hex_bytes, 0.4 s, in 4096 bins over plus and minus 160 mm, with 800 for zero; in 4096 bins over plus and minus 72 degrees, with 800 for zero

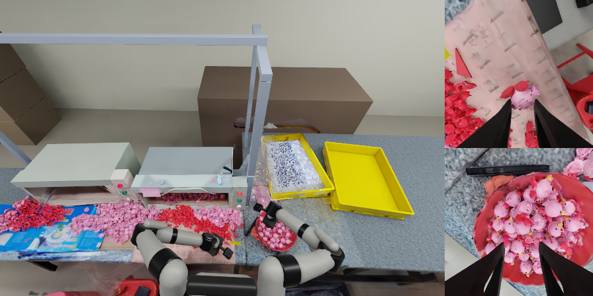R 260 1139 497, -2 100 1, 60 0 80, 41. L -54 1214 379, 0 100 -1, -53 -1 -85, 27. Camera 1255, -1 72 70, 100 1 0

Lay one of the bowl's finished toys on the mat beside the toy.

7DF80387C7FD7F38068787F280C8897FF7FB7FCC13
